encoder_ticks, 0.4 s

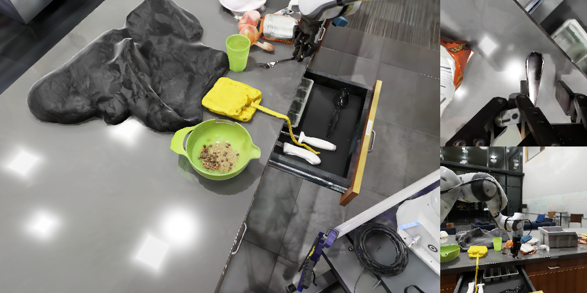R joints -9 35 6 -96 5 131 -90, 677 -25 21, 0 11 -99, -99 14 2, 33. Camera 55 621 763, 46 -23 -86, -46 -89 -1
1950,2451,2112,951,2106,3539,1025,33

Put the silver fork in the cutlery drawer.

1956,2471,2110,967,2100,3553,1027,33
